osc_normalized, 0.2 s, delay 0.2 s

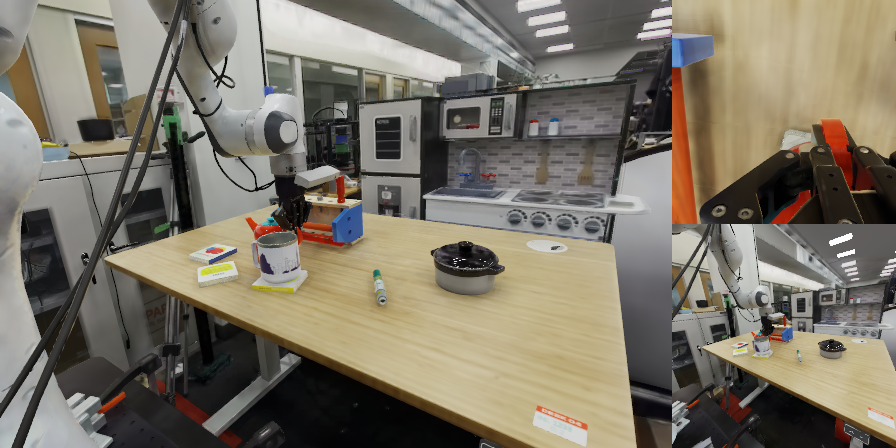R 612 153 67, 1 0 -100, -100 -4 -1, 13. Camera -20 -415 348, 79 55 -29, 55 -83 -6

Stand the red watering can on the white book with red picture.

[-0.007, -0.005, -0.008, -0.007, 0.016, -0.007, 0.13]
